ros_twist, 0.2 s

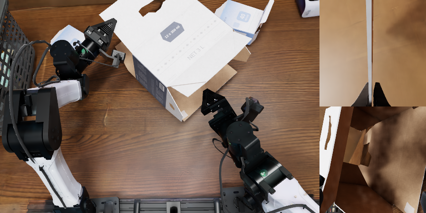R 259 -151 152, 90 23 -36, -24 -42 -87, 100. L 526 122 199, 74 -67 5, 28 23 -93, 2. Camera 9 -30 870, 33 4 -94, -7 -99 -7

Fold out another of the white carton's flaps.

right_twist: {linear: {x: 0.072, y: -0.080, z: 0.067}, angular: {x: 0.03, y: -0.08, z: -0.63}}
right_gripper: {position: 0.100}
left_twist: {linear: {x: 0.000, y: 0.000, z: 0.000}, angular: {x: 0.00, y: 0.00, z: 0.00}}
left_gripper: {position: 0.000}
